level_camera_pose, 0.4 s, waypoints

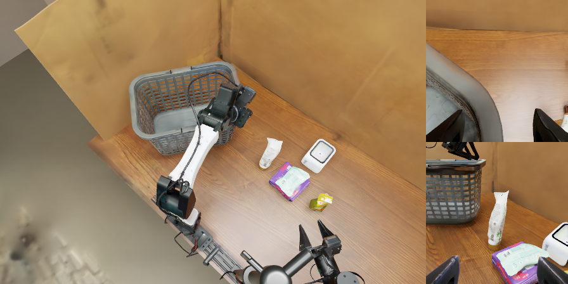R 291 902 150, -24 4 97, 97 1 24, 60. L 96 845 552, 51 66 55, 74 -2 -67, 51. Camera 1150, -2 89 45, 100 2 0
R573726288476504597597501524060 L524711388551566555574498433051

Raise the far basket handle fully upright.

L524715389548569554575499434040
